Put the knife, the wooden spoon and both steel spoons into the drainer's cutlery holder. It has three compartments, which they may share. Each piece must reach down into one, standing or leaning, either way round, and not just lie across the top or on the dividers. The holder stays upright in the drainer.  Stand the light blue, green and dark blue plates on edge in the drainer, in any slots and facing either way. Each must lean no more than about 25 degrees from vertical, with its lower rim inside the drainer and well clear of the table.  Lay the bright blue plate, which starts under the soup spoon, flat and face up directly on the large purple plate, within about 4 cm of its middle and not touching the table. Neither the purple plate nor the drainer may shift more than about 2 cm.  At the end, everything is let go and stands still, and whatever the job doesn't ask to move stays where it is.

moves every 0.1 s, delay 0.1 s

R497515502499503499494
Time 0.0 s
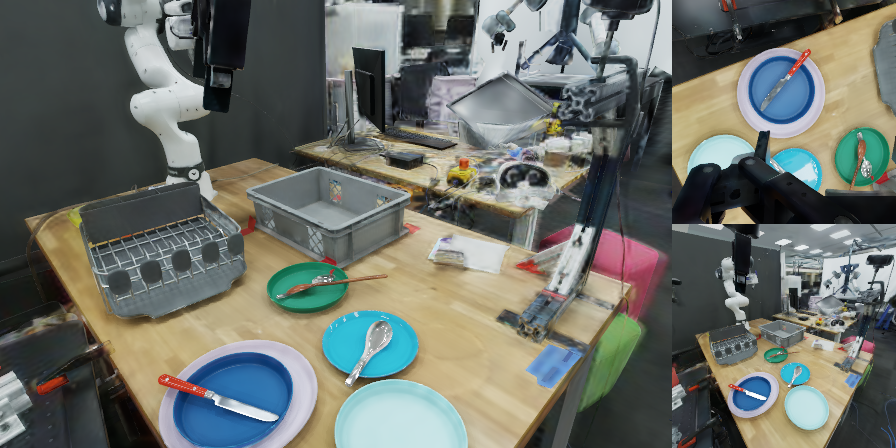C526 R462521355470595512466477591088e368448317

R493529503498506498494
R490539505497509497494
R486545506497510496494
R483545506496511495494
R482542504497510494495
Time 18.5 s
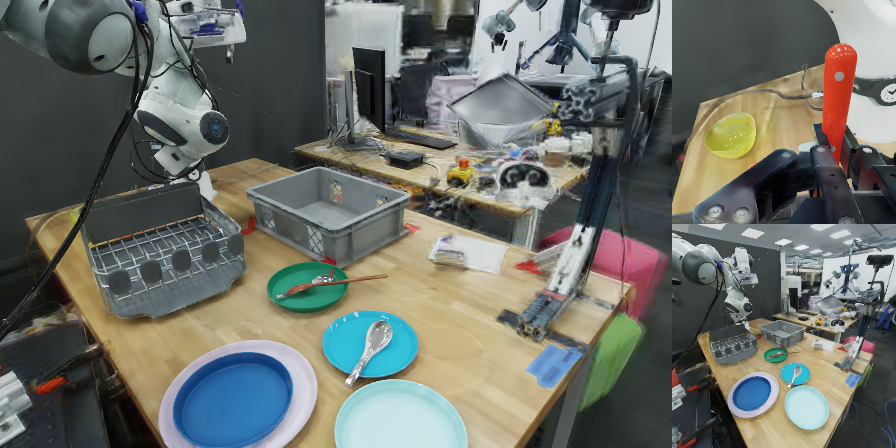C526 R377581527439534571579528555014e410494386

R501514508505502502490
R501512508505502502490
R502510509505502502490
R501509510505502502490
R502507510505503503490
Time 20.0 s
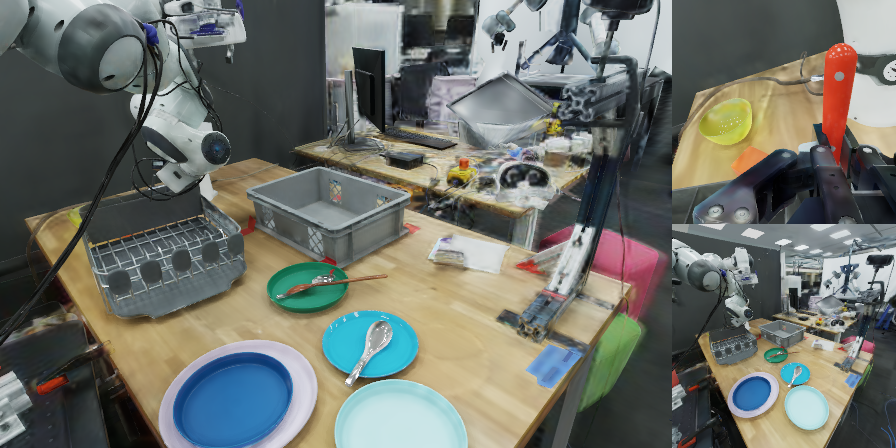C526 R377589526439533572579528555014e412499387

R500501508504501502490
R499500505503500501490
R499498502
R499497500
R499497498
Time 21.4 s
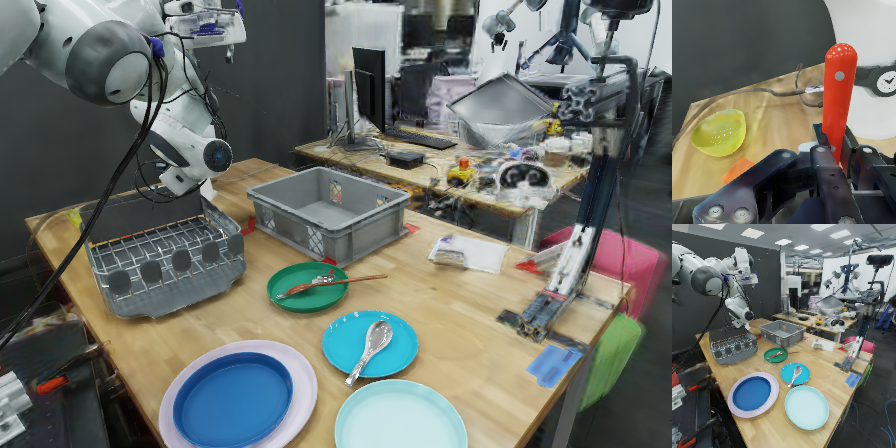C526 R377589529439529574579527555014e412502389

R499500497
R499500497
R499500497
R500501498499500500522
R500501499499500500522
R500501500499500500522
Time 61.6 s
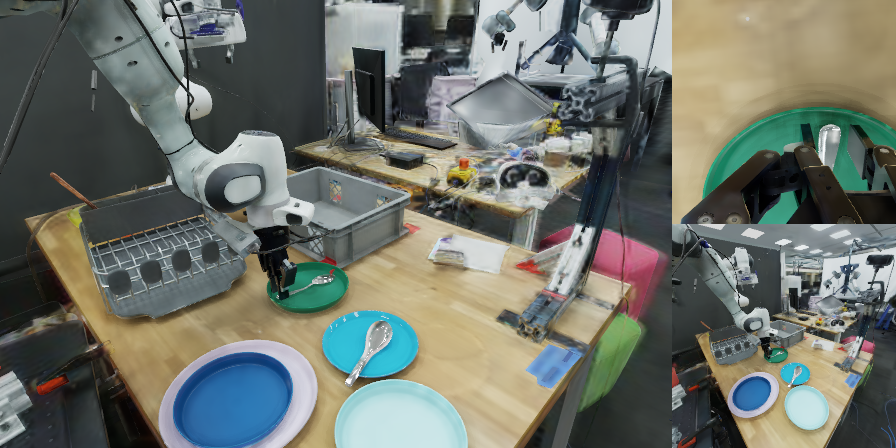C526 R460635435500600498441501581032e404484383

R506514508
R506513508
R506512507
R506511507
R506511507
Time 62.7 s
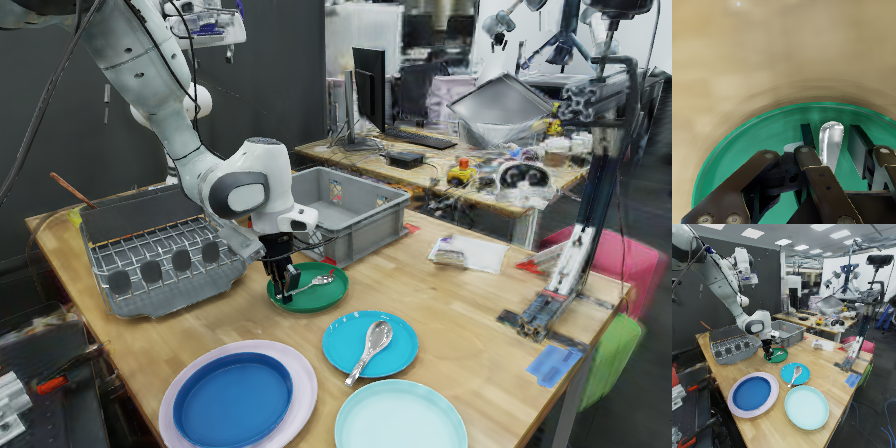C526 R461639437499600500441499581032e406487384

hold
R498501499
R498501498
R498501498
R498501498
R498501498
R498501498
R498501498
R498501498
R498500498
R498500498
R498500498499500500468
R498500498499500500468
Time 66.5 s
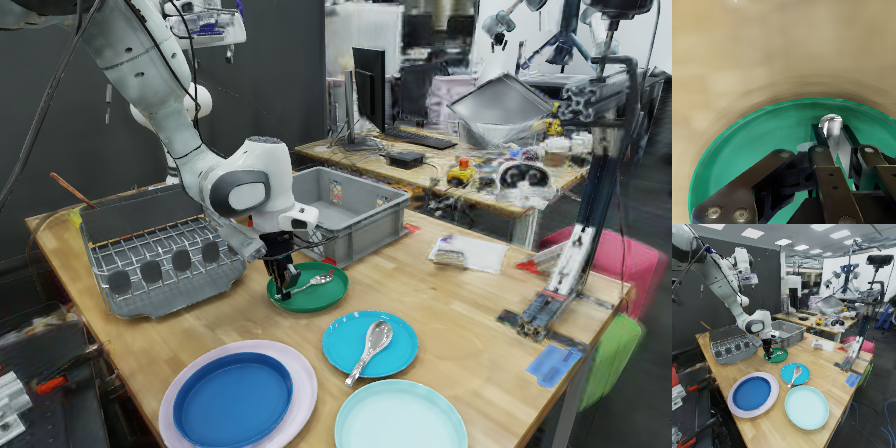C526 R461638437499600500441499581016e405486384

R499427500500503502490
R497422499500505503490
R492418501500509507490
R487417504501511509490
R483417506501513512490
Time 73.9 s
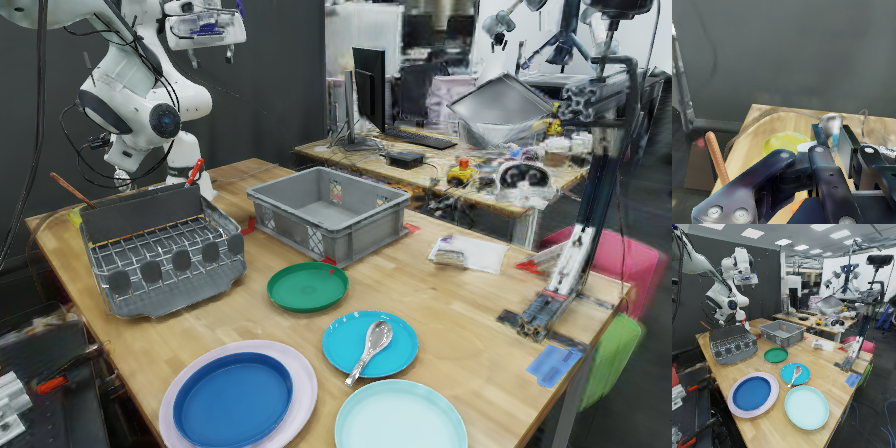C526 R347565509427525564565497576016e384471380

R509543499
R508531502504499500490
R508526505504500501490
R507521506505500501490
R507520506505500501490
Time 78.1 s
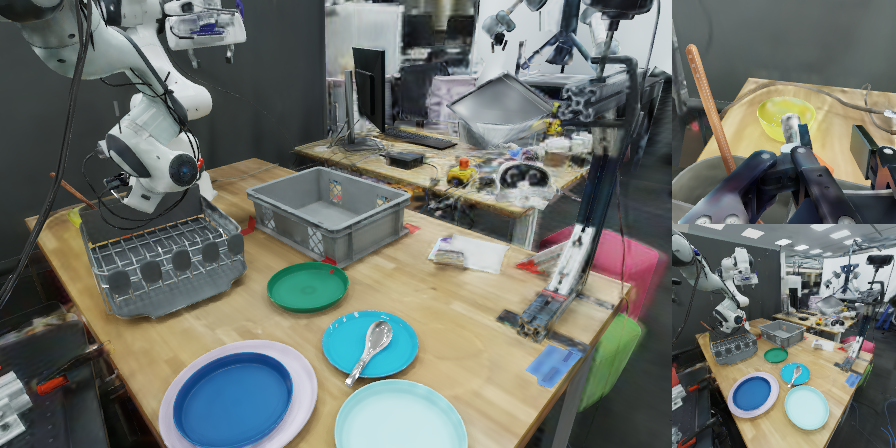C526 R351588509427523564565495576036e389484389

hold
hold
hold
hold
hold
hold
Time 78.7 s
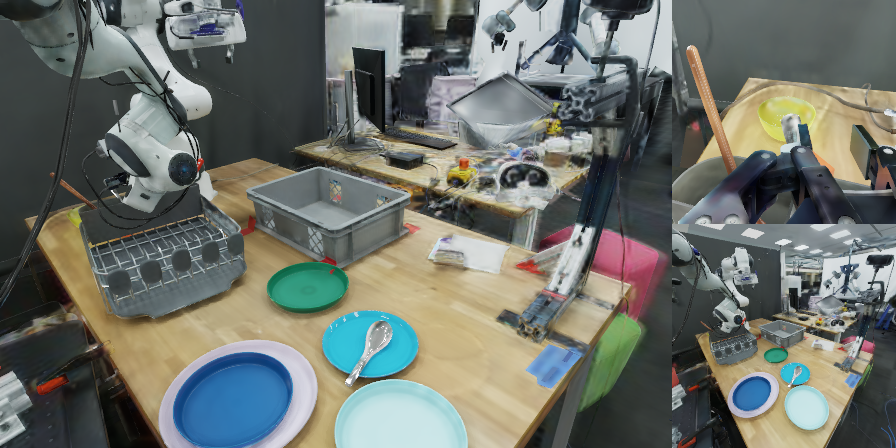C526 R351588509427524564565496576036e389483389

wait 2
R511494490
R521488482
R527485477
R533481471501498498500
R535481466501496497500
R532483467501495497500
R532486466502493495500
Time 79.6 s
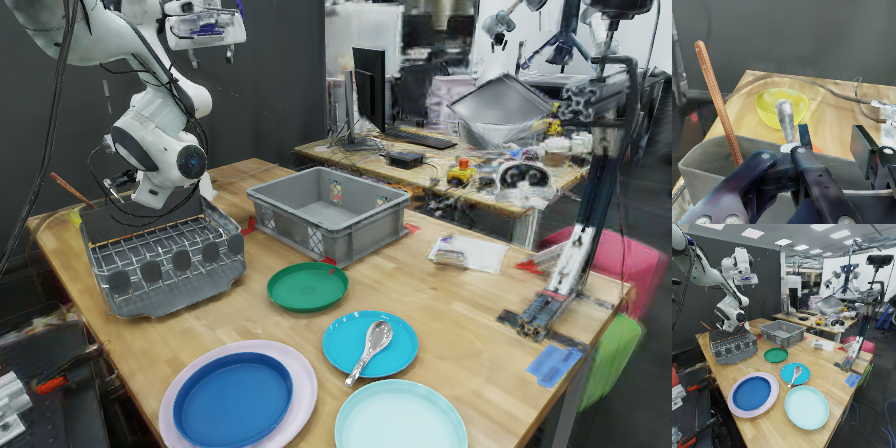C526 R361584502428527564565494575036e390477384

R532489465502491492500
R532492466502491491500
R534493466503490489500
R534494465504489488500
R533495465504488488500
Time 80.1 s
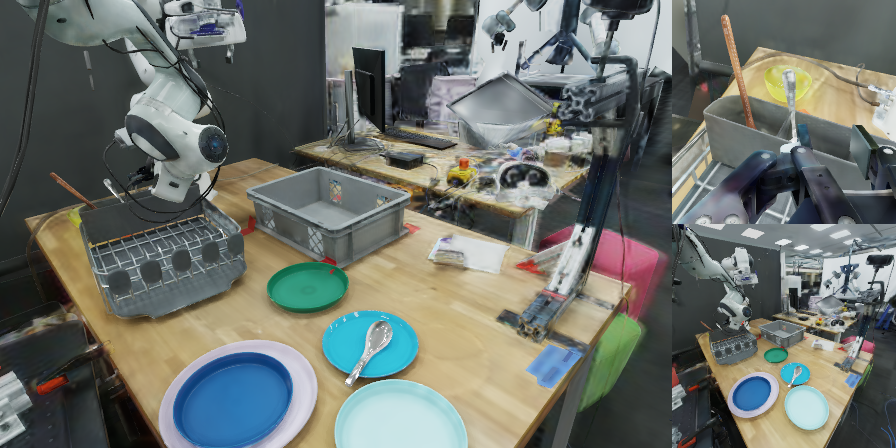C526 R374582491427535559558486580036e392471377

R534496465505488487500
R535496464505487487500
R533497465505488487500
R534497464505487487496
R534497464505487487500
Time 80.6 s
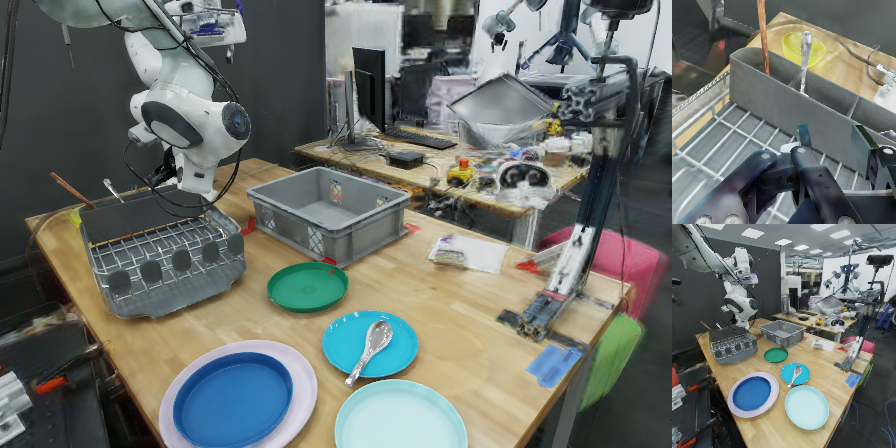C526 R388581480428547551545476586036e393467371

R533497465505487487500
R534497465505487487500
R534498464504487487500
R533499464504487487500
R533500464504486487500
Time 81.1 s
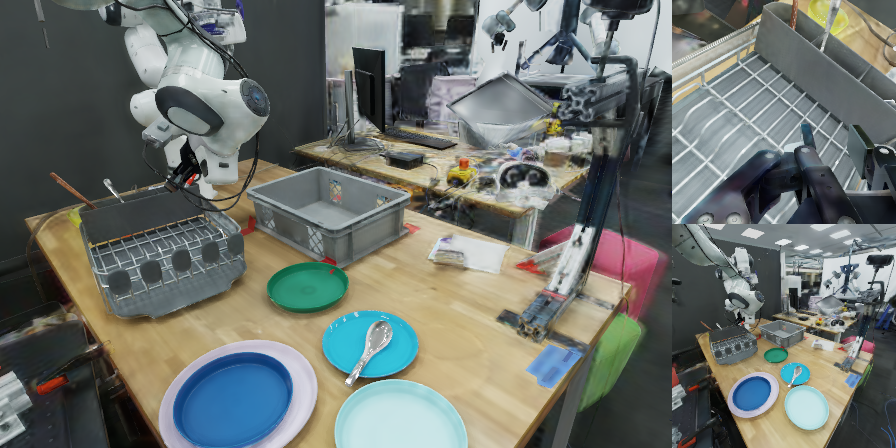C526 R402580469432558544530466589031e394464366

R534501463504486487500
R533501464504486487500
R534502464504487487500
R535504463504486486500
R534505464504487487500
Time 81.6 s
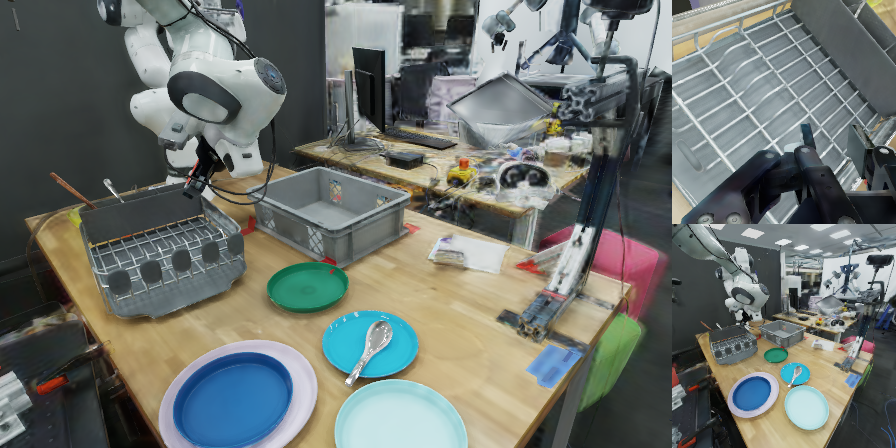C526 R415581458438568538512460591031e395461362

R535506465503487486495
R536508464503487485495
R535508466503487485495
R535509465503487486500
R536509464503486486500
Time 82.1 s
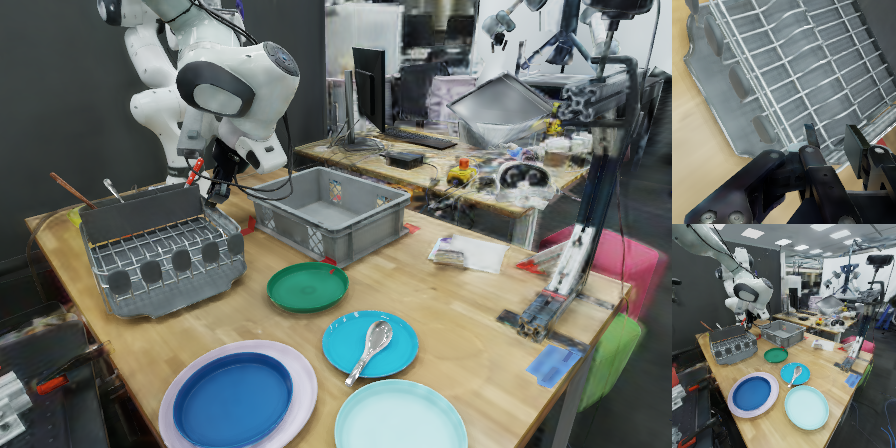C526 R428583447447578533493457590026e395459358

R535510465503486486500
R536511465503486486500
R536512465503486485500
R534512465502487486500
R534513465502487486500
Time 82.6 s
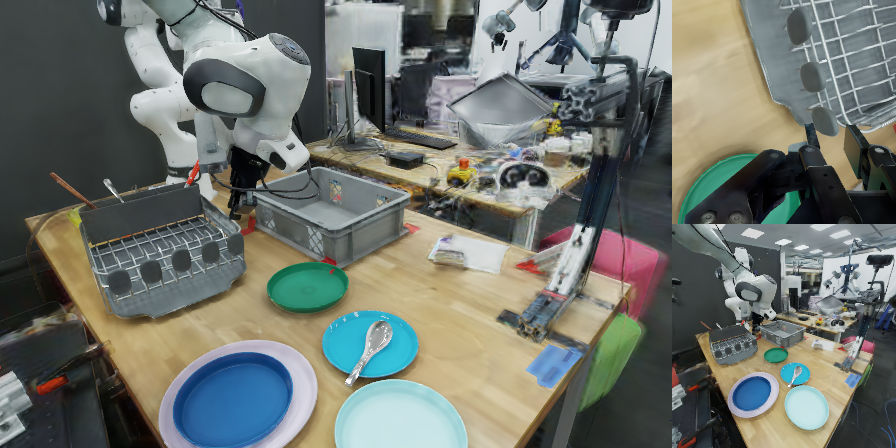C526 R442586436458586530475457587026e396458355

R535513464502486486500
R534513465502486486500
R534514465502486486500
R534516465502486486500
R532516466501487487500
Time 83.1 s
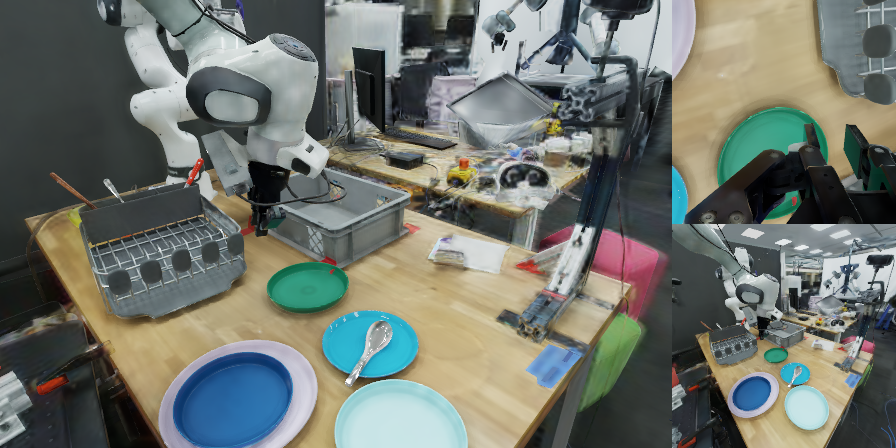C526 R456591425471591528457461582026e397458353

R533517465501487487500
R534518465501486486500
R534518466501486487500
R535520466501486487500
R536521467501486487500
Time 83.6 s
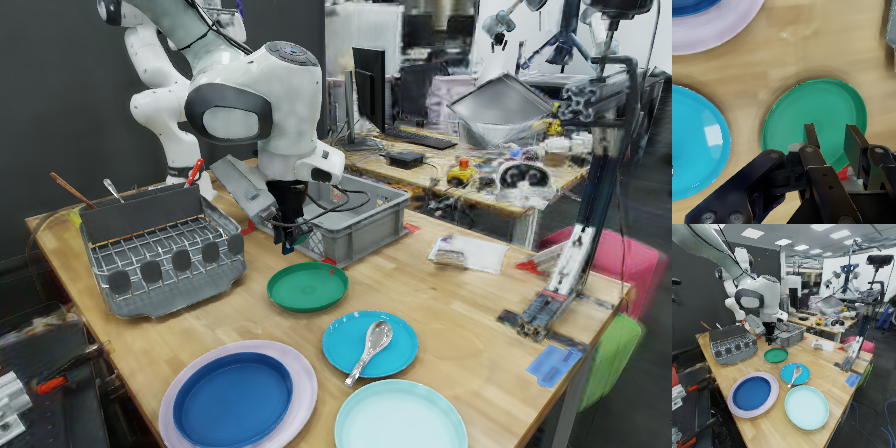C526 R469595414485595528441469575026e399458352

R535523469501487487500
R536524471501487487500
R536525472502488487500
R534525474502488488500
R535526474502488488500
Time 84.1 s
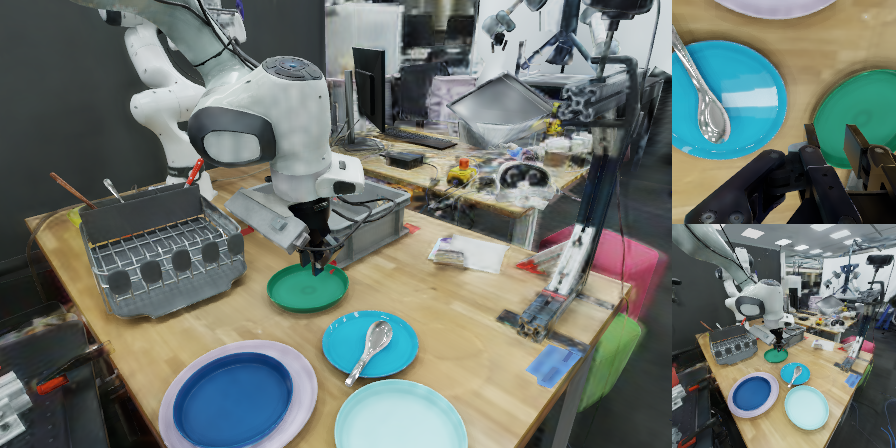C526 R482600402500596528427480566026e403460351

R535525474502488488500
R534524477502488488500
R526520485502490492500
R523518489502491493500
R522516493502492494500
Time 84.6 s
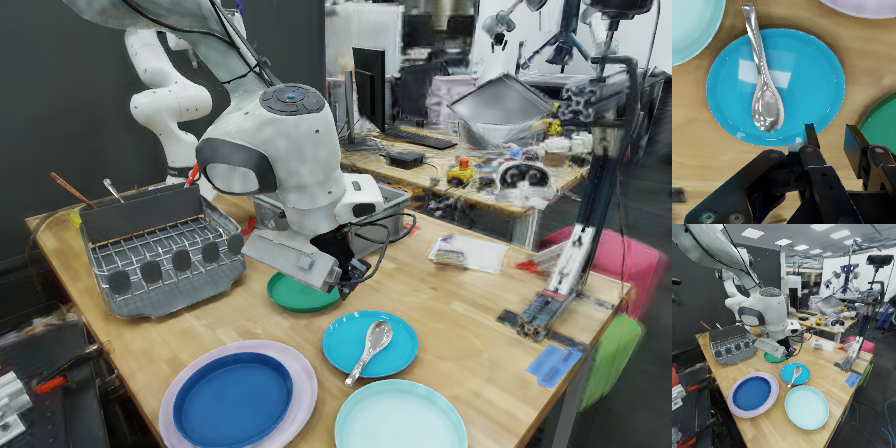C526 R493605391511595530419491557026e409463350

R521516494502493494500
R520516495501494495500
R518515496501494496500
R516515498501495497500
R515514499502495497500
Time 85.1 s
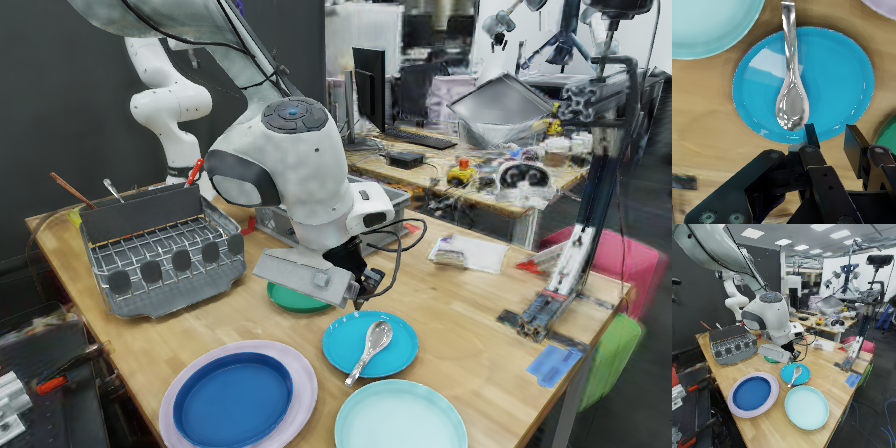C526 R498607387516594531415497553026e413464349

R514514500502495497500
R514513499502495497500
R513513499502495497500
R511512501501496498500
R508511503501497499500
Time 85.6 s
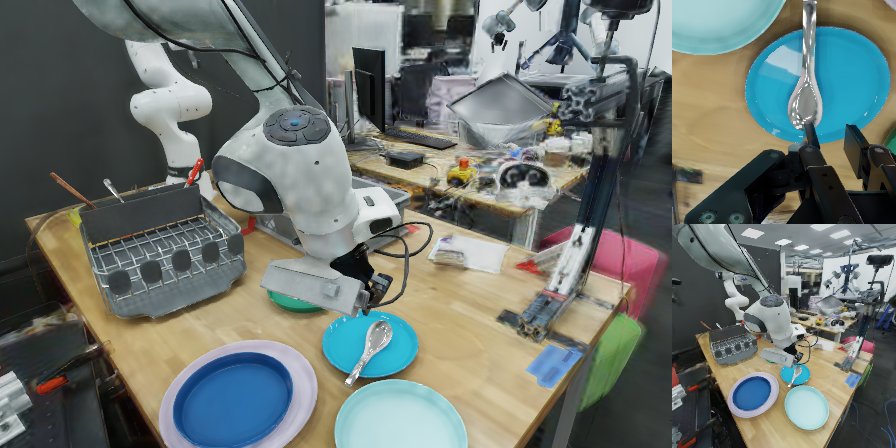C526 R501609385519593533414500551026e415466348

R507510504501497500500
R506510505501497500500
R506510505501497500500
R505510504
R504508503
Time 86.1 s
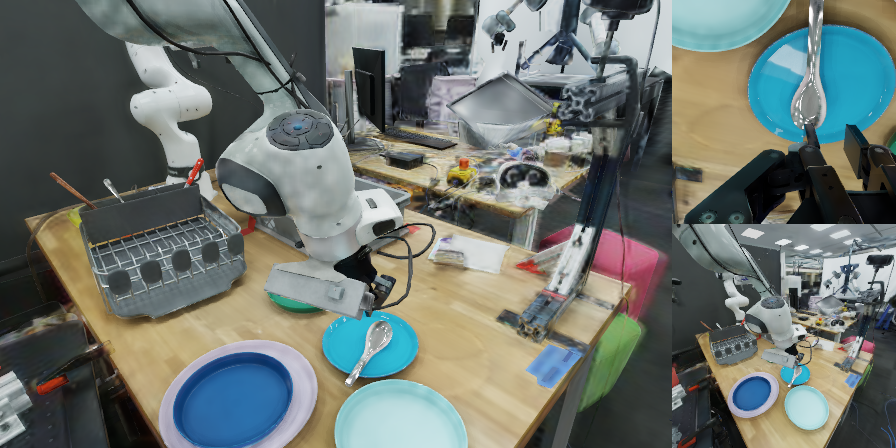C526 R502610386519592533413500549026e416467348

R502504501
hold
R499497501
R498496501
R497497501
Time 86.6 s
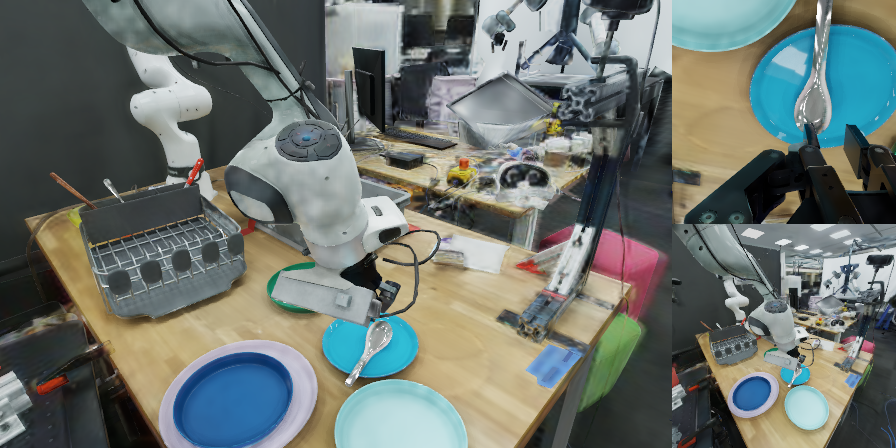C526 R504612386519592534412500548026e419469349

R497497500
R497497500
R498497499
R498497499
R498497499
R497498499
R497499499
R497500498
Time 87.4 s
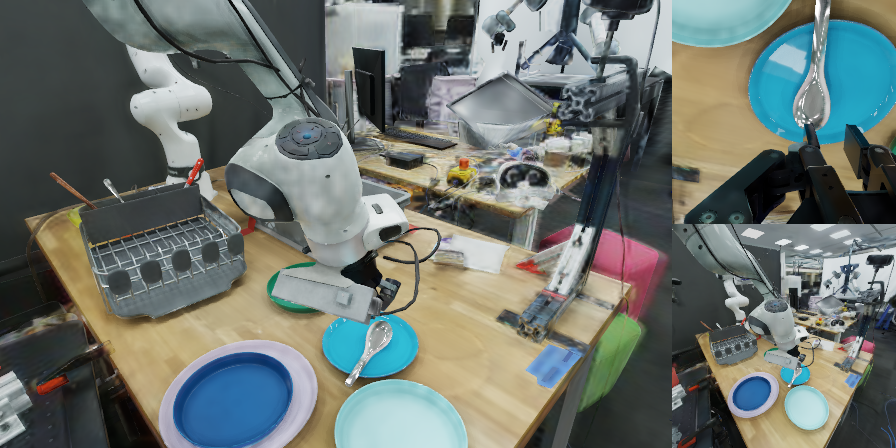C526 R503611387519592534412500548026e418468349

R497500498
R498500499
hold
hold
hold
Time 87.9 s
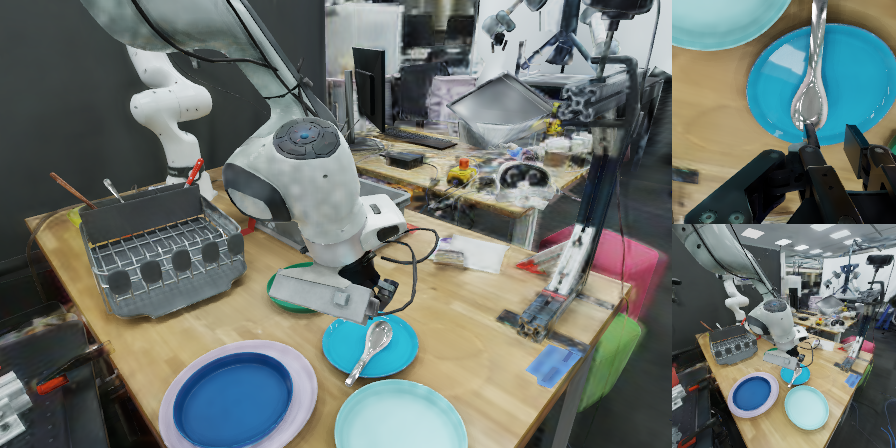C526 R503611386518592534412500548026e418468348

hold
R498514495
R495528490500499500500
R495535488
R497545486499498500500
R500548486
R503544490
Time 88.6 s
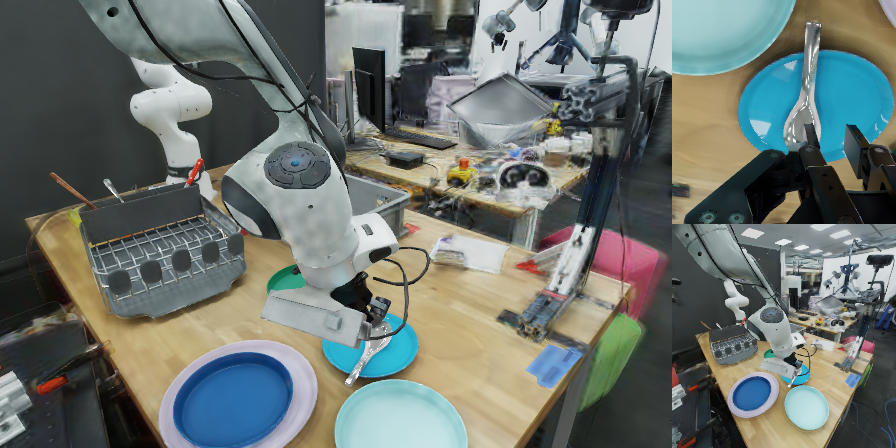C526 R499618383517592536411498546026e421470347

R508540497
R512535502
R513531505
R512525505
R512522505
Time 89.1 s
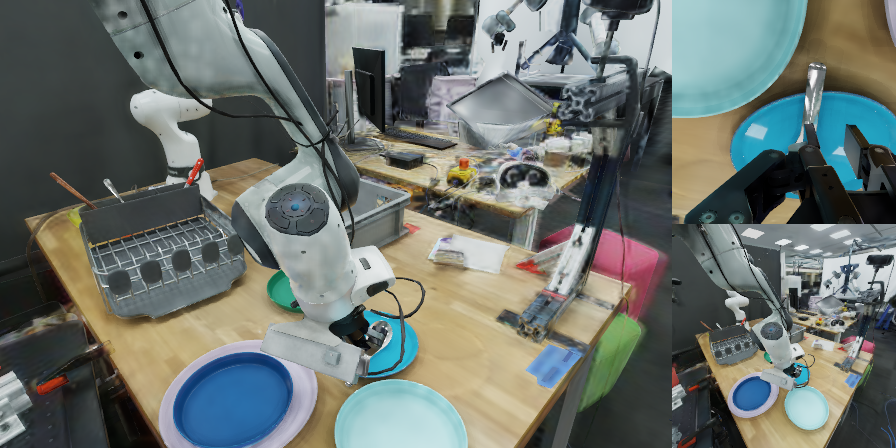C526 R498629381516592536411498545026e428477347

R512520504
R512519504
R511518503
R510518502
R510517502
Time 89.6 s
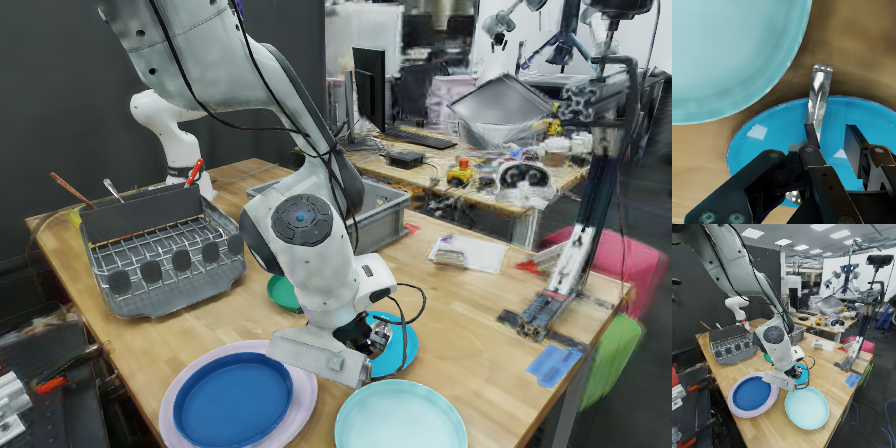C526 R499632383516592536411498545026e430480348

R510516501
R510516501
R509515501
R509514501
R508513500
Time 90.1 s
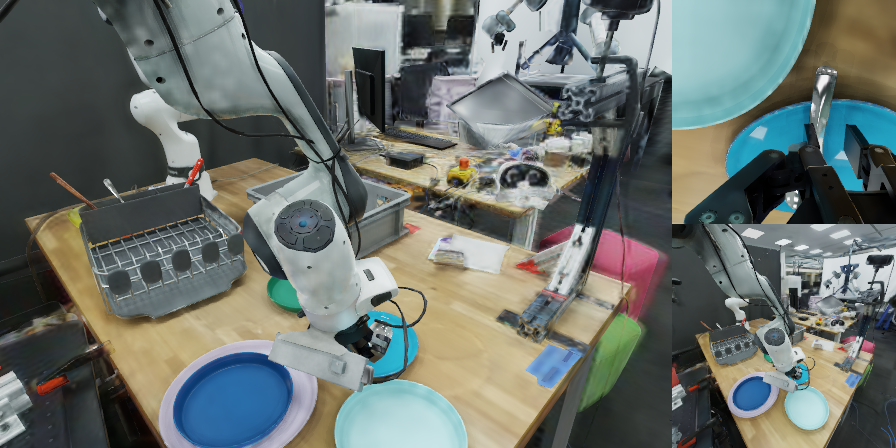C526 R499634384516592536411498545026e432482349

R508511500
R508511500
R508510500
R507510500
R505508500
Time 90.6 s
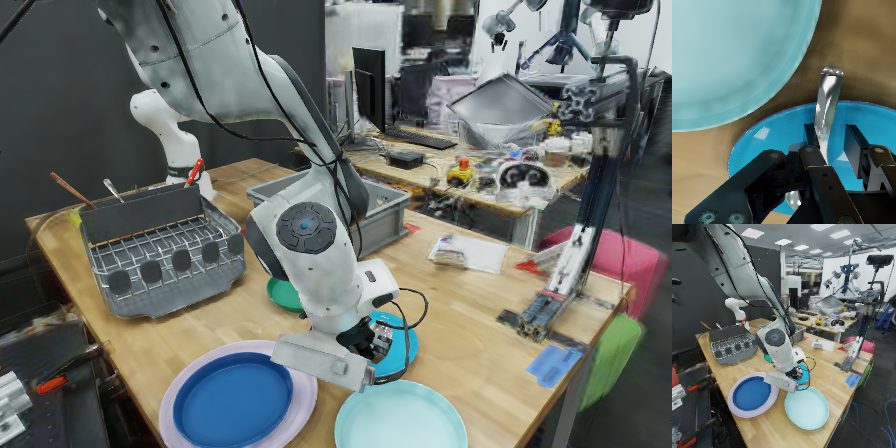C526 R500636384517592535411499546026e433483349

R503505500
hold
hold
hold
hold
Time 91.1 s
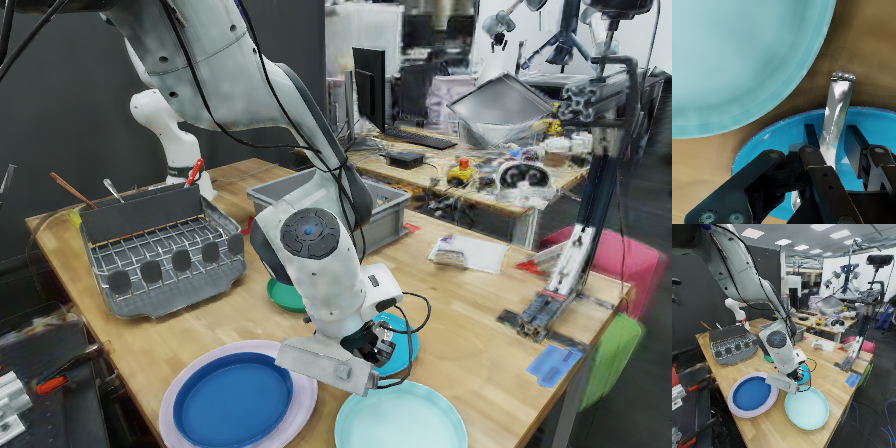C526 R502638384518592535411500546027e434485349

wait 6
R499499499500499500473
R499499499500499500473
R499499499500500500474
R499500499500500500486
R499500499500500500486
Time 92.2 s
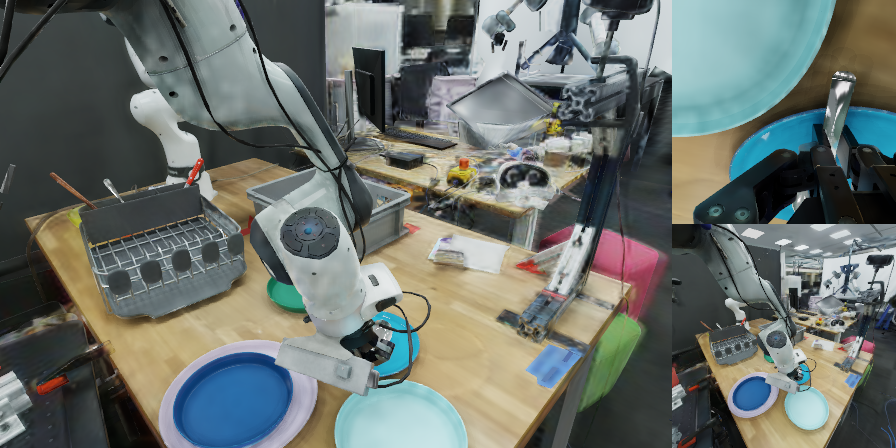C526 R502637384518592535411500546014e434485349

R499500499500500500486
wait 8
R498484499
R498468500
R489455508500503504490
R479444517500506508490
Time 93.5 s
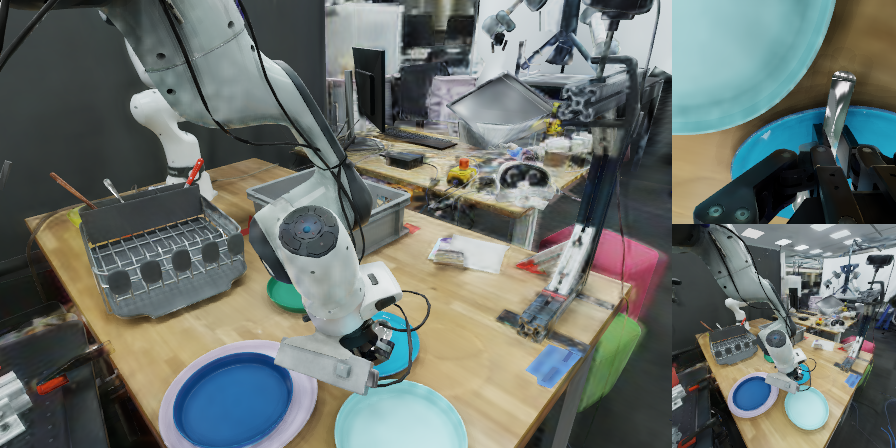C526 R502636383518592534411500546014e432483349

R468446528500508512490
R459453533499509514490
R457461532498509514490
R457467529498510514490
R459470527498510515490
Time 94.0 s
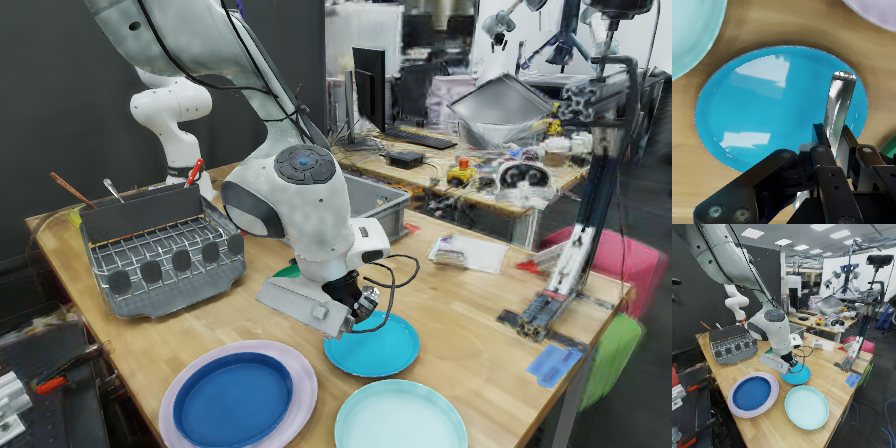C526 R493621393510594533417489555014e420472353

R462471525498510514490
R463470525498510514490
R463469525498511514490
R462469525498511514490
R462468525498511514490
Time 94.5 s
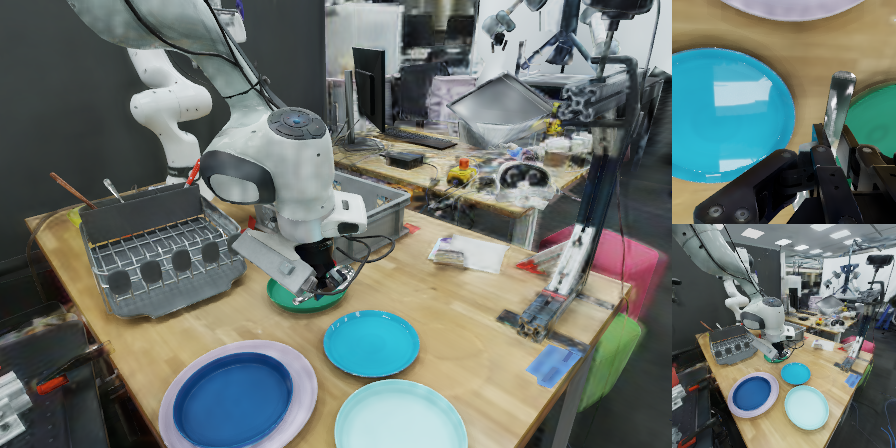C526 R480612406497594533429475566014e410465355

R462468525498510514490
R463468524498510514490
R463469524497510514490
R463469524497510514490
R463470523496510514490
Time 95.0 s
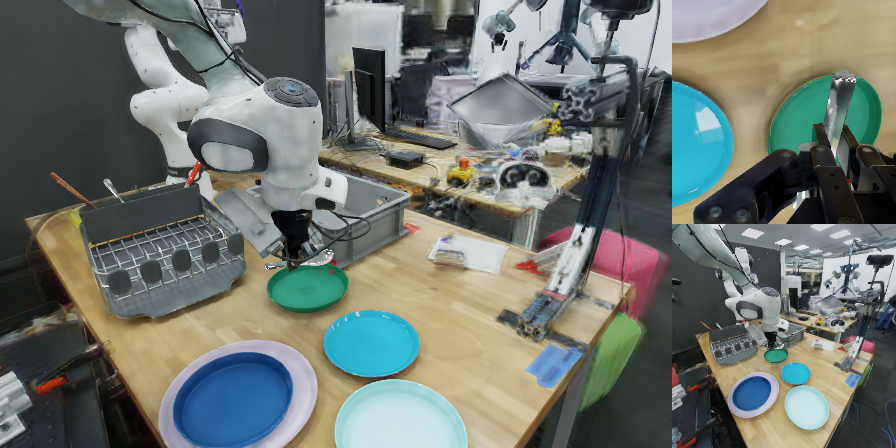C526 R469604416486593534441464573014e404461354

R463469524496510514490
R464469524496511514490
R466470525496510514490
R466470526496510514490
R466471528496510514490
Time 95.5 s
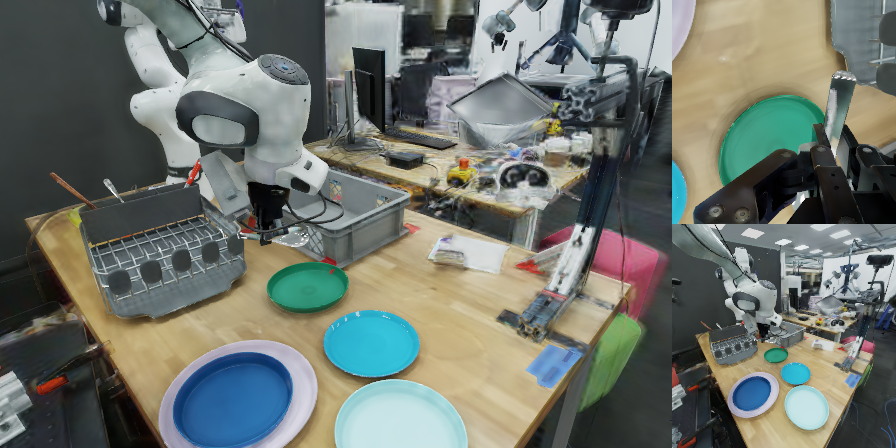C526 R456595426475590536458456579014e398458353

R467472528496510513490
R465473530496511513490
R464474532497511514490
R464474533497512514490
R464475534498512515490
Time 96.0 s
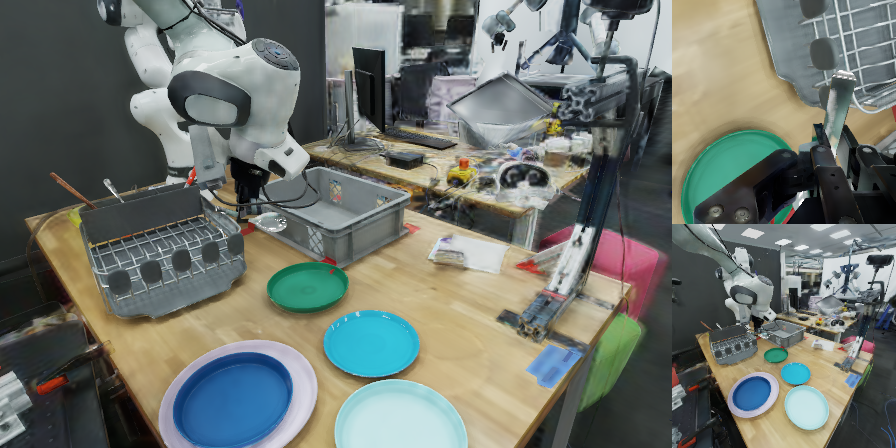C526 R444587436465586538475453584014e395457352

R463476534498512515490
R464477534498512515490
R463478534497512515490
R462478535497512515490
R462479535497511515490
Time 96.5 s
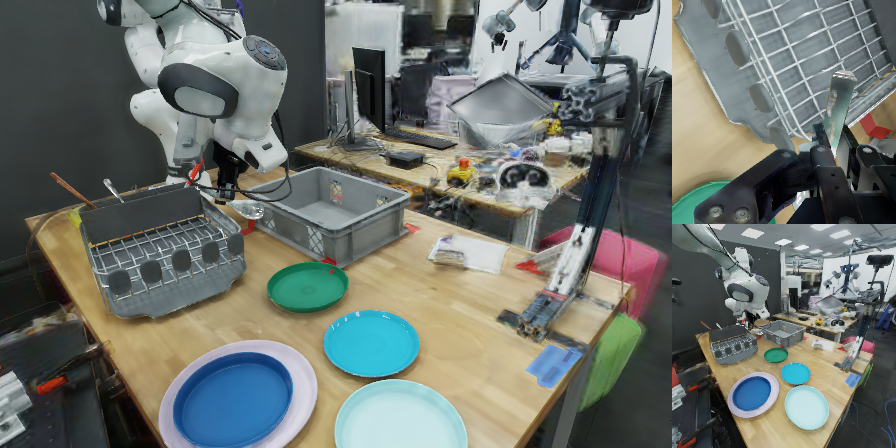C526 R430581449456579543497450587014e393457354

R462481535497511515490
R462482536497511515490
R463484535497511515490
R462487536497511515490
R462489537497511516490
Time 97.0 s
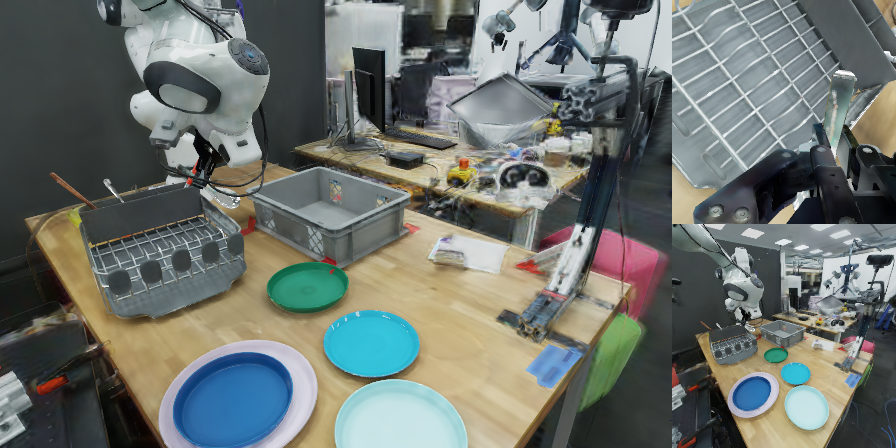C526 R417576461449571549516451586014e391457355

R463491538497511516490
R463494539496511516490
R463496540496511515490
R464497540496511515490
R464499541496511514490
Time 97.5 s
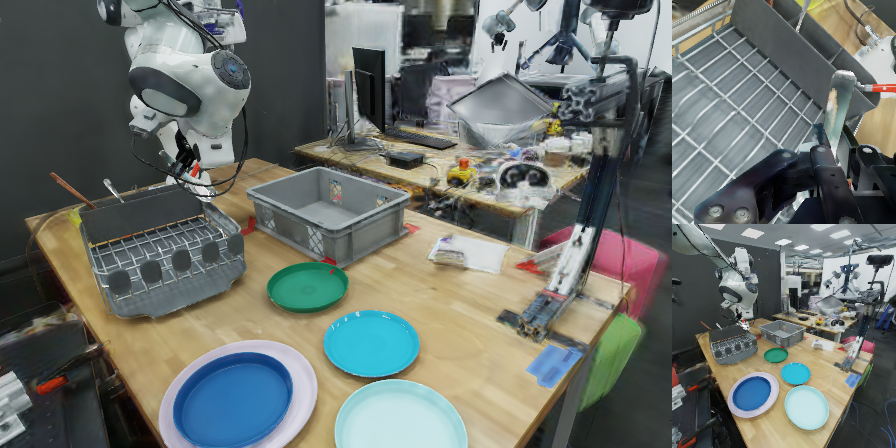C526 R404573471445562555534456583014e390458358

R464499541496511514490
R465500541496511514490
R465500541497511514490
R464500542497511514490
R465500541496510514490
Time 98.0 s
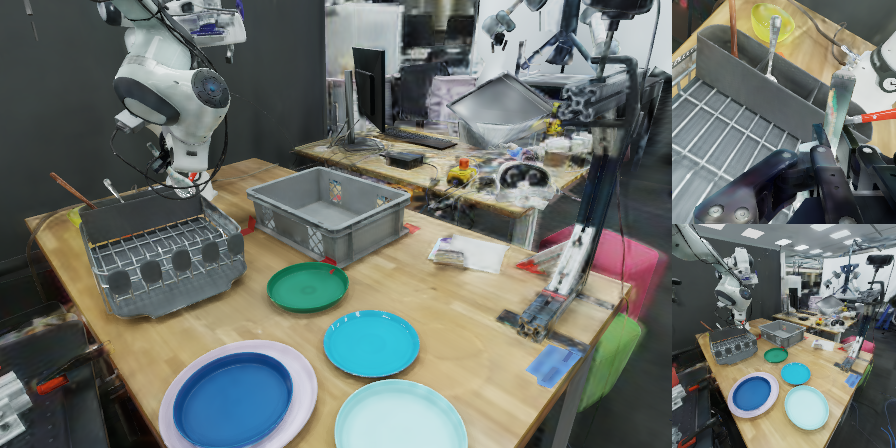C526 R391573484443553562551463578014e389461364

R464499542496510514490
R463499543496510515490
R463499542497510515490
R463500542497510515490
R463500542497510514490
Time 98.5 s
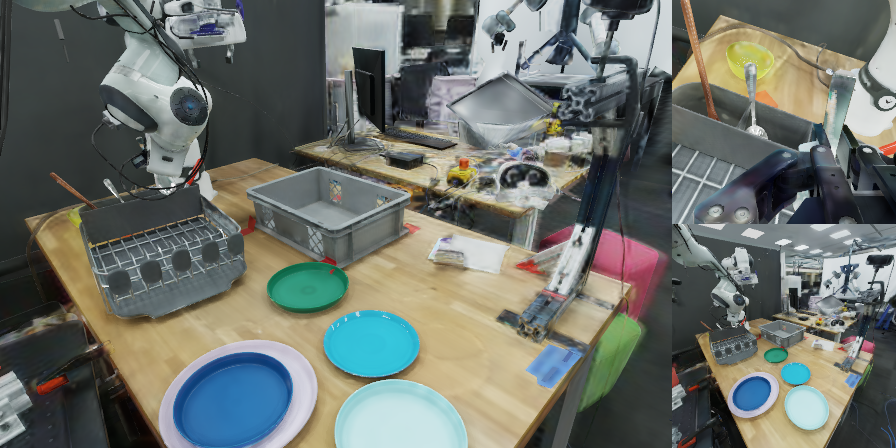C526 R378573496443544569565474571014e388464370

R465500541496510514490
R473499533497508511490
R477499530497506509490
R481498527497506508490
R483497525497505508490
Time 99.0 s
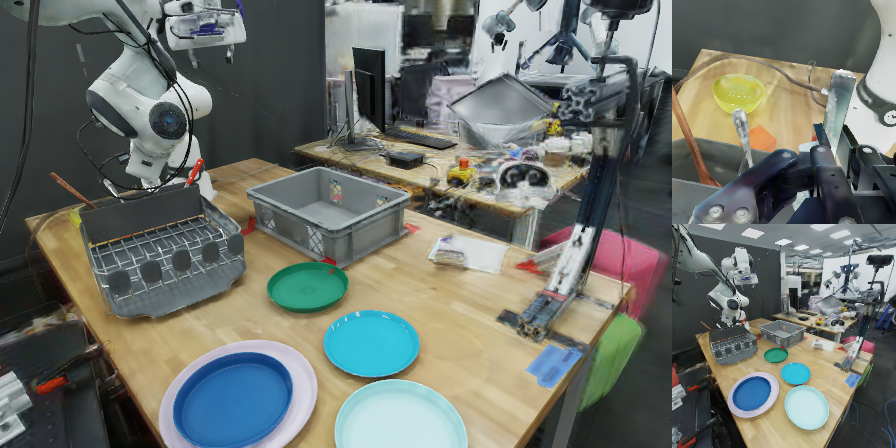C526 R368573506445537574575483564014e387468376

R483497523498505508490
R484498521498504507490
R486499519498503506490
R487499518498503505490
R487498517498503505490
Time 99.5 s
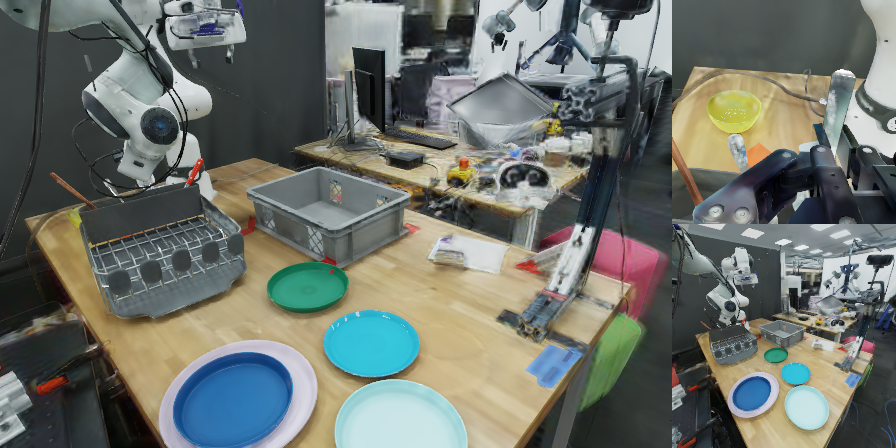C526 R364573511446534577579488561014e386470378

R487498517498503505490
R487498516498502504490
R490498514498502504490
R492498512498501503490
R494498510498501503490
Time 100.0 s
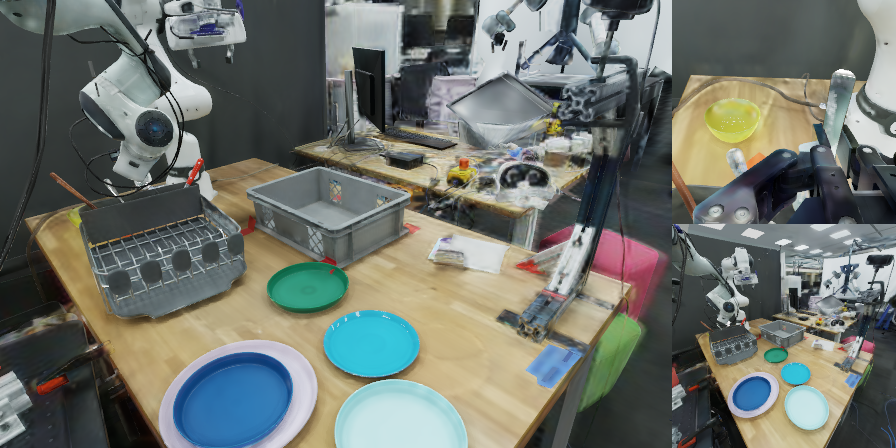C526 R362573513447533578580491559014e386472380

R495498510498501502490
R494498509498501502490
R494497509498501503490
R494498508
R496499506
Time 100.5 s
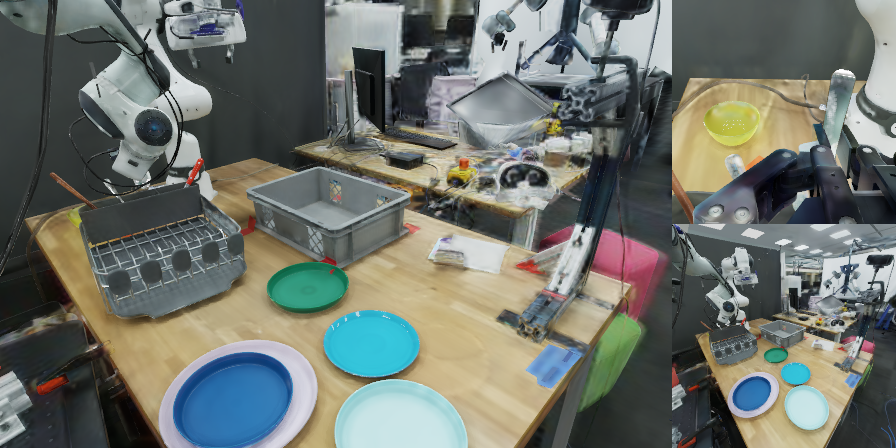C526 R361572515447533578581493558014e386472380

R499501503
hold
R502501499
R502500499
R502499499
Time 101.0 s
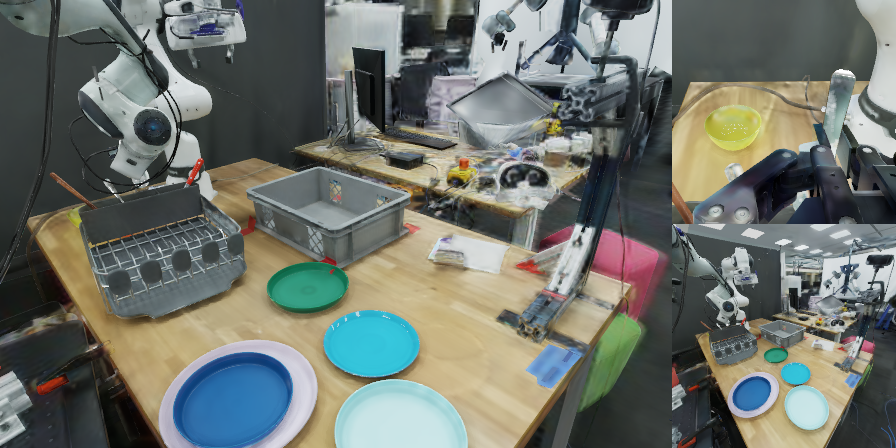C526 R360573516447533578581494558014e385473381

R501499499
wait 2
R500499498
R500499498
R500499498
R500506498
R500512497
R500522496
R500530495
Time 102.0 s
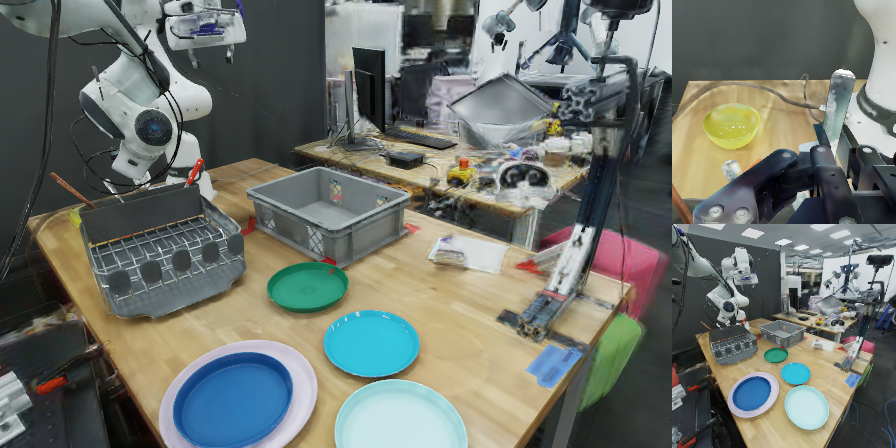C526 R361574516447533578582495557014e386474382

R500537495
R501538496
R501529499
R502524501503500499490
R502519503504500499490
